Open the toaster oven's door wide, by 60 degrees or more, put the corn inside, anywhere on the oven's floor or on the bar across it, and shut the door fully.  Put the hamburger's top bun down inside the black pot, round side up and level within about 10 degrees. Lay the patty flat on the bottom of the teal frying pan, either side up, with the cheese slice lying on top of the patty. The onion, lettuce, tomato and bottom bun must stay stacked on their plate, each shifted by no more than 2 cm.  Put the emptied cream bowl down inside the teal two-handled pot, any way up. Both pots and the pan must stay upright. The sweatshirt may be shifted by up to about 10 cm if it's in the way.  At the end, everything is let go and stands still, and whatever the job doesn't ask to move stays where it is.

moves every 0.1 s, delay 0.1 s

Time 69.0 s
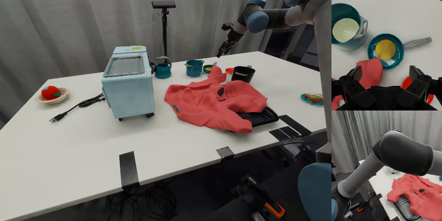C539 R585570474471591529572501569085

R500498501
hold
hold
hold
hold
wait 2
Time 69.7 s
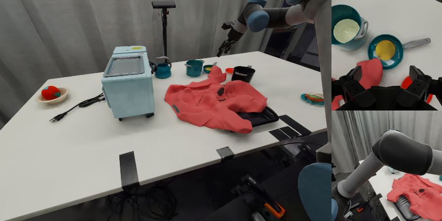C539 R585569474471591530572500569085

hold
R499502499
R499503499
R499503499
R499503499
R500503499
R500502499
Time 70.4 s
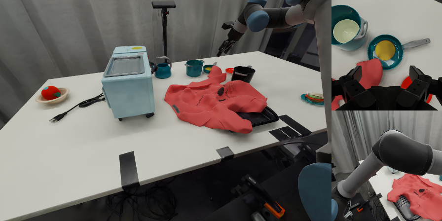C539 R585569474471591530572500569085

done
